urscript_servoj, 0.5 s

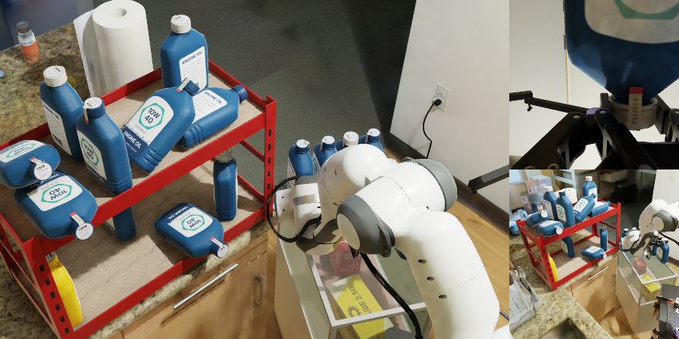R joints -35 44 -8 -103 -67 86 146, 205 -538 93, -88 -47 -6, 47 -88 0, 42. Camera 198 617 1315, 24 -65 -72, -94 -35 0
servoj([-0.6053, 0.7706, -0.1425, -1.7969, -1.1696, 1.5017, 2.5473])
rq_move(134)

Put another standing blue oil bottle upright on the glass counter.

servoj([-0.6348, 0.7504, -0.1353, -1.8104, -1.1589, 1.5571, 2.5383])
rq_move(249)
